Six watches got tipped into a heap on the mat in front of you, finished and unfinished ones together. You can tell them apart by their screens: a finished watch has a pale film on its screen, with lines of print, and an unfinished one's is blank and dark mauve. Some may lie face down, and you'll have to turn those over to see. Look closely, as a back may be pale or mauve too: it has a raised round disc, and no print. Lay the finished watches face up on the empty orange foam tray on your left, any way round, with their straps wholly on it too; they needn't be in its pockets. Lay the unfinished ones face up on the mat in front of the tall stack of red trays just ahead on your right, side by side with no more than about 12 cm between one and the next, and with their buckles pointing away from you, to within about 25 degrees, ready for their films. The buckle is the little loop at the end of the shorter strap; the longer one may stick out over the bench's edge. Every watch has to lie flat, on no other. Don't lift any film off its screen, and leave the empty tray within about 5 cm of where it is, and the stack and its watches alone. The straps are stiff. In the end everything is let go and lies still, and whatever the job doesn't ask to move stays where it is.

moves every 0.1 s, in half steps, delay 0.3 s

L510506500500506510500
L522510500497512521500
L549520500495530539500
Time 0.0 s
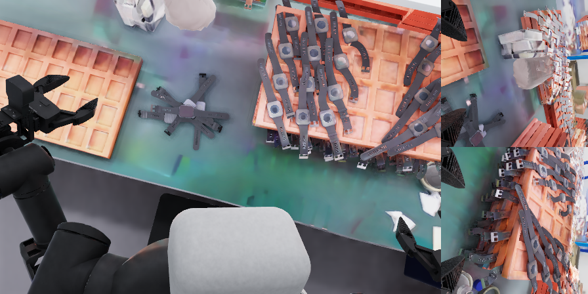C580 R618725248489559580599499514093e559705149 L413725327549557566580500440092e410714214

L565530501493542554500
L577536501490552557500
L583536500485556555500
L579536500485560553500
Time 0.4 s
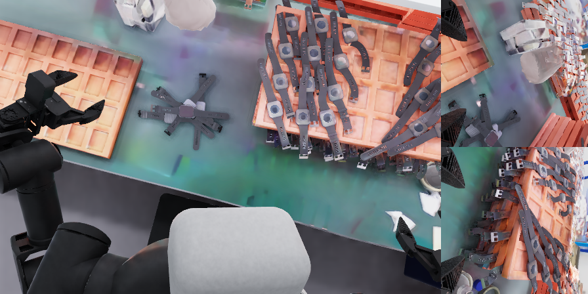C580 R618725248489559580599499514093e559705149 L420729328543571556566518427092e401710218

L577536501482564550500
L573536502479564544500
L570534504479566540500e495428633
L566532507478566534500e521446624
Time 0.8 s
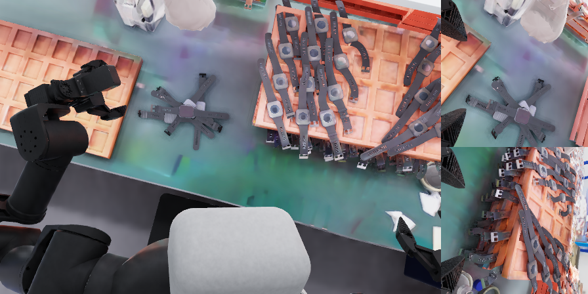C580 R618725248489559580599499514093e559705149 L436736328531590531520525405092e388697235

L562530508477564530500
L548522508481546520500
L536514508488530510500
L515506505495514505500e513482530
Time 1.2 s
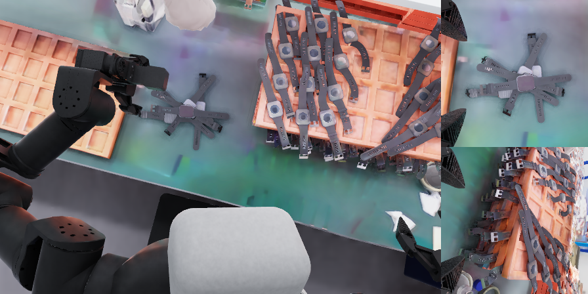C580 R618725248489559580599499514093e559705149 L450743328515599503468508406092e388687257

L505502503e498482514
L494500501
hold
hold
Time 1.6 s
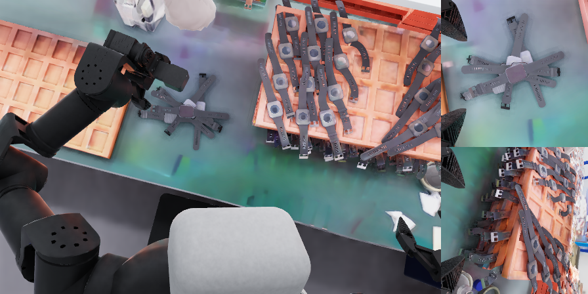C580 R618725248489559580599499514093e559705149 L455745329510599496456501410092e394686266

hold
L509506494502492502495
L518514489507486505495
L544532472517478505481
L560546461523468506483e531530501
L572556447523466504473e548536508
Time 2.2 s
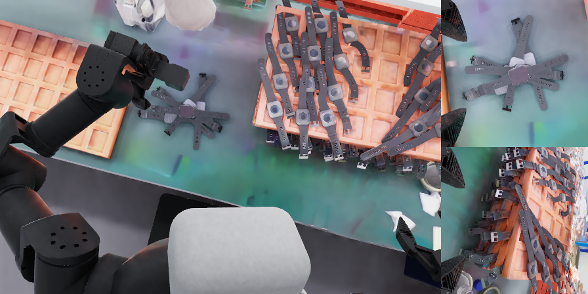C580 R618725248489559580599499514093e559705149 L456745329508600500461503408090e395687266

L571552451527466505480
L560542457519476503481
L545534466510486500489
L517516491506490501494
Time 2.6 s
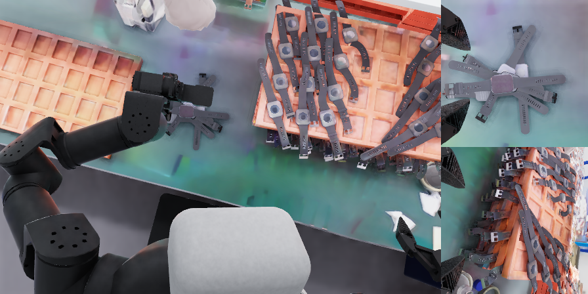C580 R618725248489559580599499514093e559705149 L467754323501597523489523403062e403693266

L507508493
hold
hold
hold
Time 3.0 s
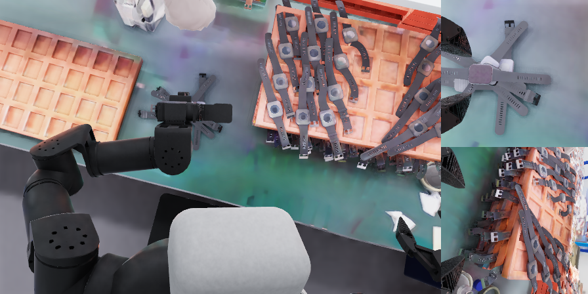C580 R618725248489559580599499514093e559705149 L472759318499596527495527404052e411698267

L499508506489500506500
L500518510476498512500
L497530521472496515500
L496542521472498515500
L494544513483498509500
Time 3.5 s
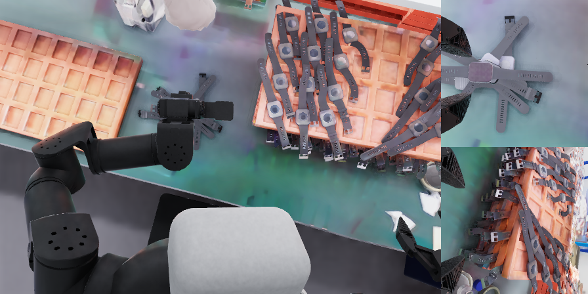C580 R618725248489559580599499514093e559705149 L472761318494598518495517402052e414697269

L493538509e511498506
L496530499e501494506
L494514501
L498506502500500502460
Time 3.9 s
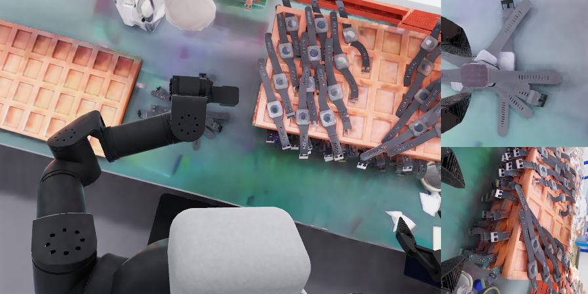C580 R618725248489559580599499514093e559705149 L472770321488599505495504400052e420697273

L498502500500500500460
L500500500500500500460
L500500500500500500464
L500502498500500500464
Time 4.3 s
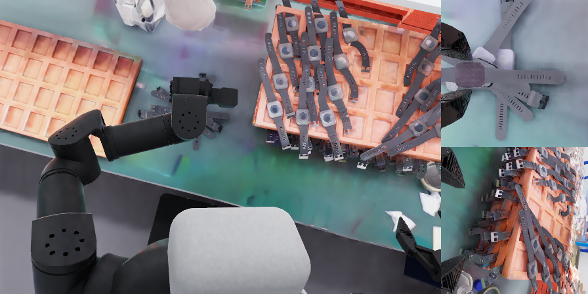C580 R618725248489559580599499514093e559705149 L471771321487599505495505400038e421696273

L500500500500500500464
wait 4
L500494500
L500486500
L498462500500504500490
L496444499500508498490
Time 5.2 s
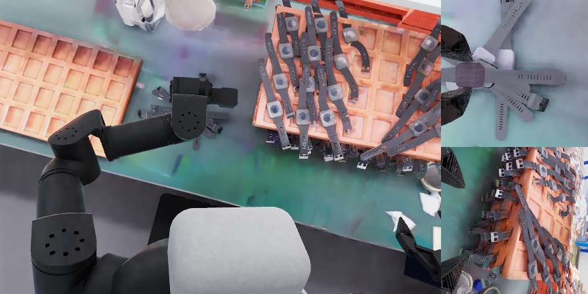C580 R618725248489559580599499514093e559705149 L471771321487599505495504400038e420695273

L483440493497526496490e440450516
L471446483495544495490e414442507
L456452479495556493490
L453462474492562491490
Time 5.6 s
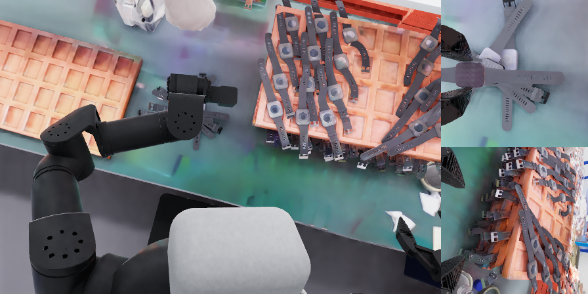C580 R618725248489559580599499514093e559705149 L470763319489599503486502401038e413690274

L460474479495544493490
L471482487499528496490
L488492492500514498490
L495498497e492486503
